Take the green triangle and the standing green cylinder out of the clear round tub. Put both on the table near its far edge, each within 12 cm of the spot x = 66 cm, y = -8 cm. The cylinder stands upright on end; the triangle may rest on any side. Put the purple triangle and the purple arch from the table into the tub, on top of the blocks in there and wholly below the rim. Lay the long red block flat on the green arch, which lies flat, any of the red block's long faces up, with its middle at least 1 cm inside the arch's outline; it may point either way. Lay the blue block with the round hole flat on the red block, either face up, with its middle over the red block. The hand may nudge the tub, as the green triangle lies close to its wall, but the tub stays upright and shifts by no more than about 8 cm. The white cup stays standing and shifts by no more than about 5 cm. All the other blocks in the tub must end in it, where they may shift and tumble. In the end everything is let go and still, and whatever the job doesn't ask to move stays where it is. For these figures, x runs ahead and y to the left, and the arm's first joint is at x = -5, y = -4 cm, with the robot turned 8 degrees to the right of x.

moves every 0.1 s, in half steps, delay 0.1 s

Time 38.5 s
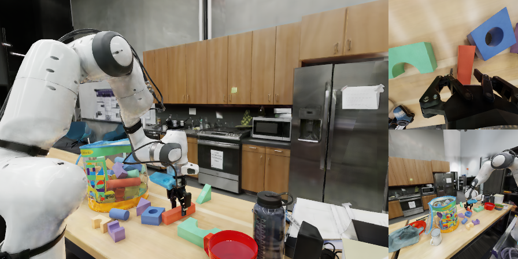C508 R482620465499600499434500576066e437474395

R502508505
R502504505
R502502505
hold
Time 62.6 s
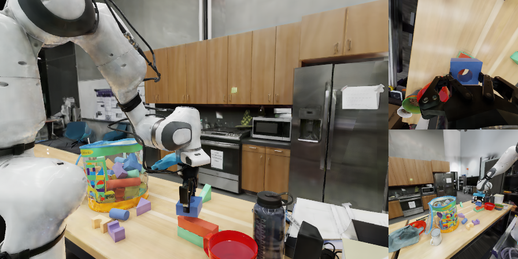C508 R495596430499600502525498597070e432459360

R535518472495498497490
R529518480
R526522488
R523526493
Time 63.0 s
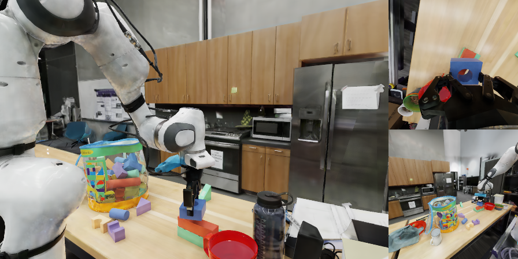C508 R498597426498600501524499597070e433460360

R521528497
R522530499
R520530500
R520530500
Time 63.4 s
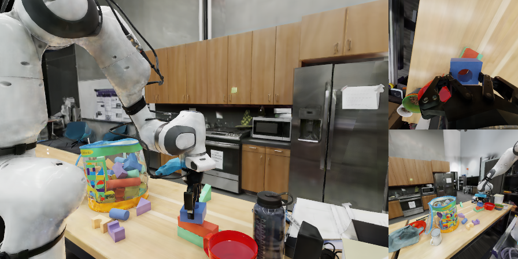C508 R498600425498600500523500597070e434460362

R520524500
R519518502
R517514501
R516510503
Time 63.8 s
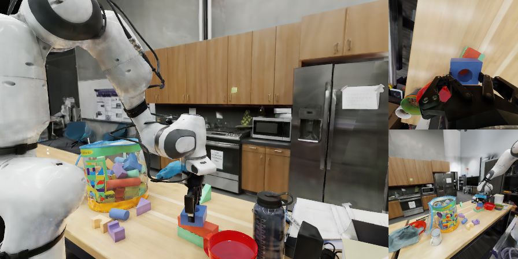C508 R498602425498600500523500597070e435461364

R516508503
R516508503
R514508502
R513506501
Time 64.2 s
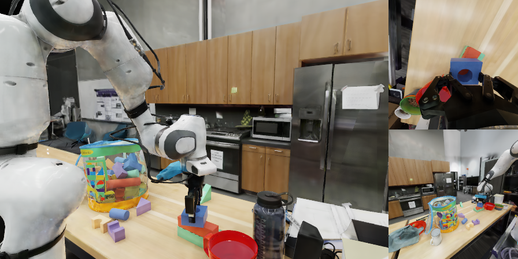C508 R499602425499600500524500597070e435461365

R510504502
R506500505
R502498505
R500498504
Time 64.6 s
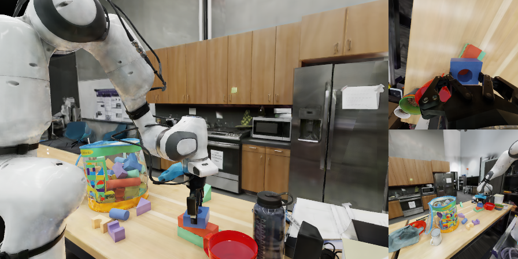C508 R501603425500600500524500597070e435461367

hold
hold
hold
hold
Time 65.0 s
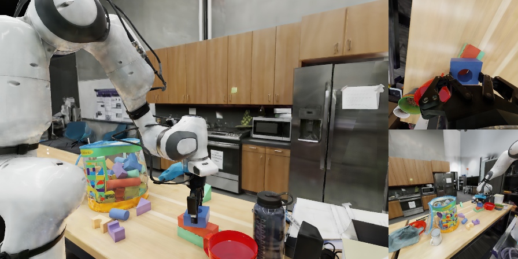C508 R501603426500600500524500597070e435461367

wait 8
R498500499500500500519
R498498499500500500519
R498498499500500500519
R498498499500500500512
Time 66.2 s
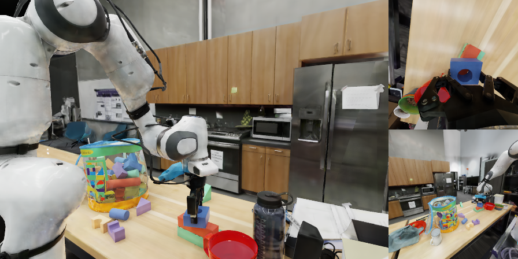C508 R501603426500600500524500597081e435461367

hold
hold
hold
hold
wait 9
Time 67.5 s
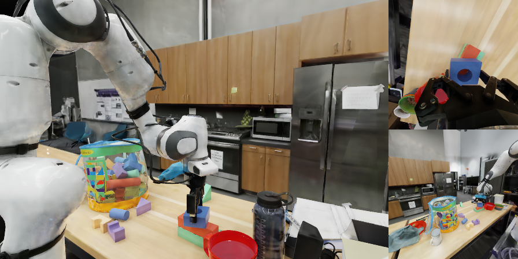C508 R500603426500600500524500597088e435461365

R499472497
R499444497
R487416500501504498500
R474396503503508499500
R446424506503514499500
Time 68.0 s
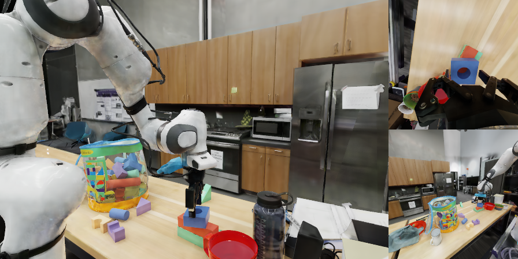C508 R499597426500600499524501597088e433460361

R422458510503518499500
R407492510501520498500
R399514508499522497500
R401522509499524497500
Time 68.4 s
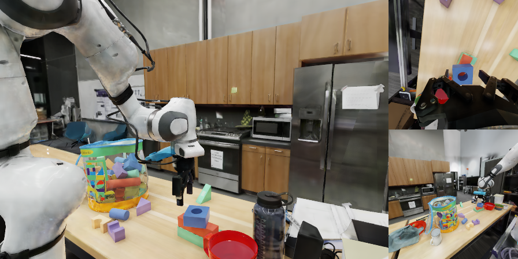C508 R489589427499600500533500594088e429458350

R406522511502524496500
R410522513502524496477
R412522514503522495477
R414522515504522495480
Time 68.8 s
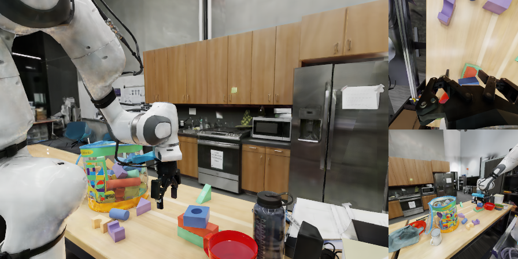C508 R474592428498600498544502590080e426458348

R411522516504524495490
R409522515504524497500
R409520515504524497500
R408520517505524498500
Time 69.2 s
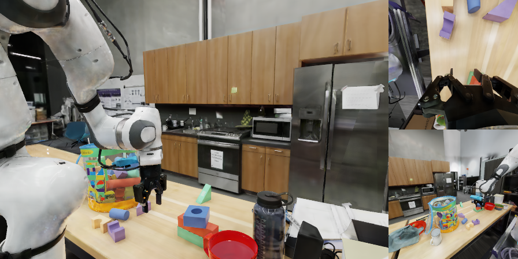C508 R460596430500600498554502584065e423458347

R406522518504526500500
R405522520506526501500
R405522520506526501500
R410522518506524501500
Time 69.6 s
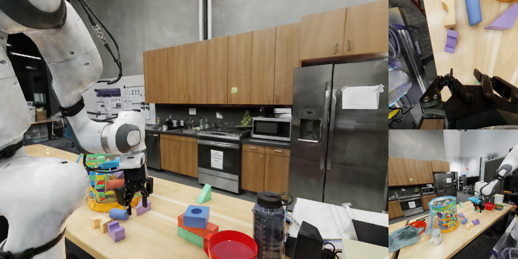C508 R446598431501600498563501577065e421458347

R420520516504522500500
R433518515504520502500
R456514515504514502500
R465514514504512502500
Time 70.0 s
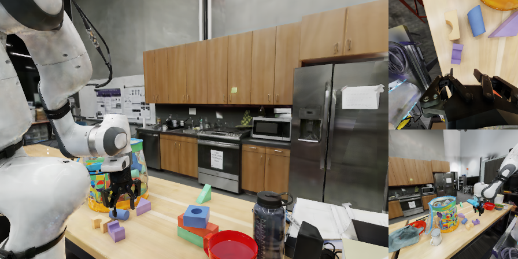C508 R435600432501600498571500571065e419457347

R467516513504510502500
R466518515504510502500
R467518513503510504500
R469518514503508504500
